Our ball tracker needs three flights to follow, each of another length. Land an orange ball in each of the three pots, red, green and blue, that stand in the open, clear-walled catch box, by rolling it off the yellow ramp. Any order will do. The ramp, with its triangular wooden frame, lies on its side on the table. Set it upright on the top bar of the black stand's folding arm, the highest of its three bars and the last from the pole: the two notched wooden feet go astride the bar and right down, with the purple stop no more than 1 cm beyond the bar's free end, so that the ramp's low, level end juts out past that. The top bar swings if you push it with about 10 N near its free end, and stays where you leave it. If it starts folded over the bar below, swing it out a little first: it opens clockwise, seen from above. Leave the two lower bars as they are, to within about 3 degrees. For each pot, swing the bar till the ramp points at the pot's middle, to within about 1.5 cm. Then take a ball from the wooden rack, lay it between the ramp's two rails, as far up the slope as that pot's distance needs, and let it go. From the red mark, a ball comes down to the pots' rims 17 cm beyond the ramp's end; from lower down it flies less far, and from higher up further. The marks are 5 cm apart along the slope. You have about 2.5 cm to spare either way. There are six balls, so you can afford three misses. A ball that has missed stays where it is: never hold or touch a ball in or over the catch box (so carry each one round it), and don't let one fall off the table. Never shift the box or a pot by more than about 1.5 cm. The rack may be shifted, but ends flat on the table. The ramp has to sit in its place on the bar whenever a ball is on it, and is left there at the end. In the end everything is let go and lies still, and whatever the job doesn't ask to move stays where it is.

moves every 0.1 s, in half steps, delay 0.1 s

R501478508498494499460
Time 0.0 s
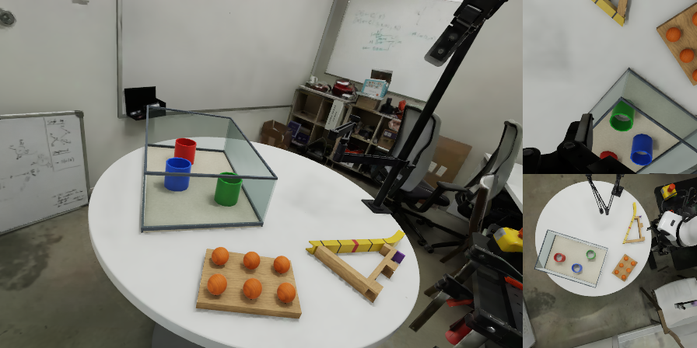C526 R552493342489595528444518419088e661403266

R502458517498488499460
R506446568494470498460
R508440613491454495468
R511466655487436490477
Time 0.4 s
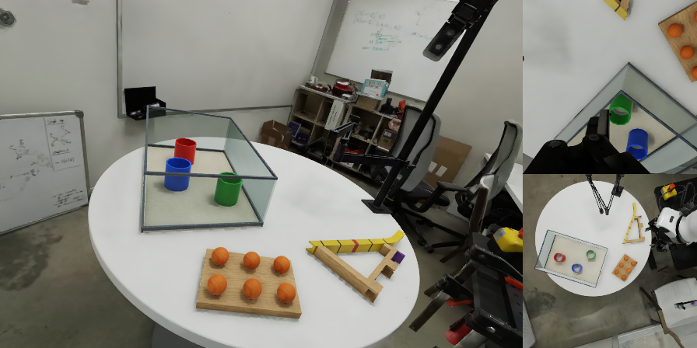C526 R553487348485595526453517413057e660402269

R511496678485424486487
R508534686486414482500
R501560688488406480500
R496578684489402479500
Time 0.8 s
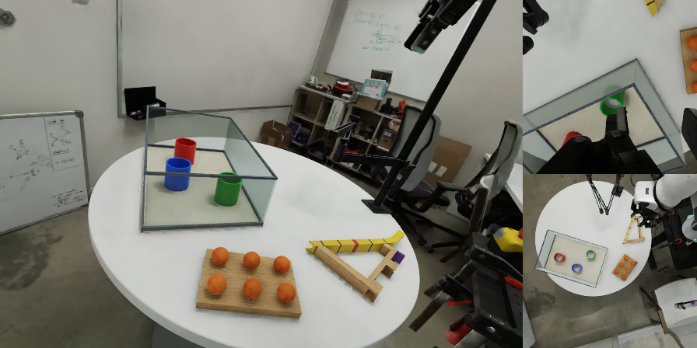C526 R559488373482598513492512401044e653398283

R490584679492400478500
R484562635495426484500
R487570634498426483500
R492578638499418482500
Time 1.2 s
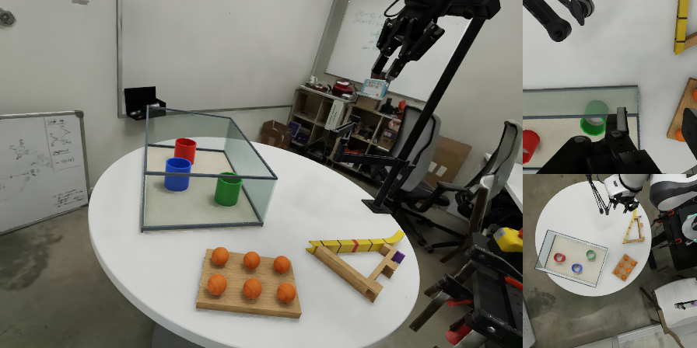C526 R561501394487599504534508406044e635396302

R502594651499412482500
R509612661499412479500
R511624655500422480500
R511630645499432482500
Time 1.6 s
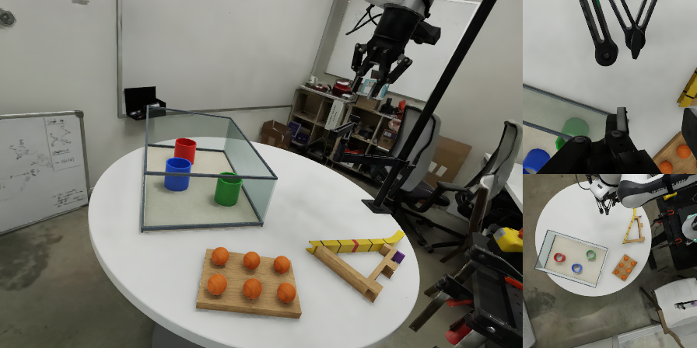C526 R563515414494600501570504429044e616401315

R504612612500452487500
R497590586501468493500
R489550557501482498500
R483516538500488503500
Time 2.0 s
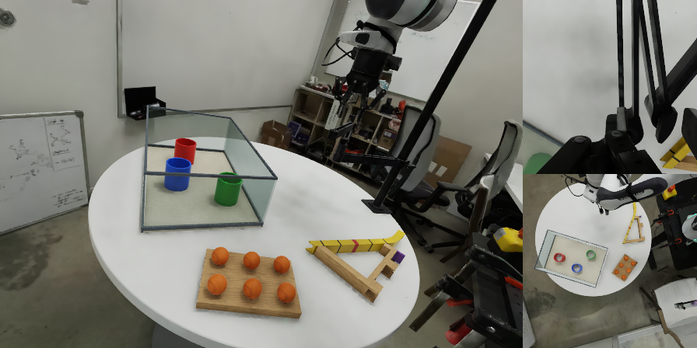C526 R566532425502600499583498444044e602410327

R483496525502494504500
R485486519502496507500
R488488516501496506500
R490490513501496506500
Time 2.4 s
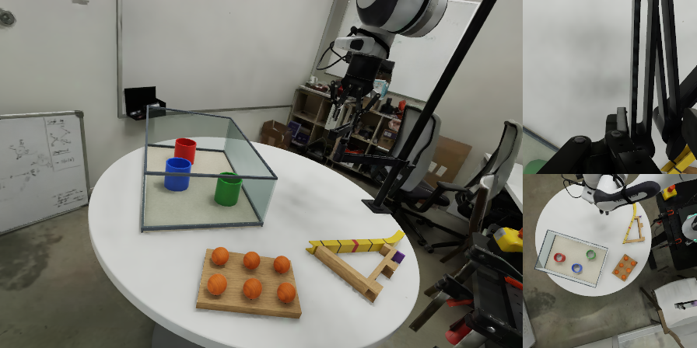C526 R565533427502600500584498446044e601412329

R494494511
R496496505
hold
hold
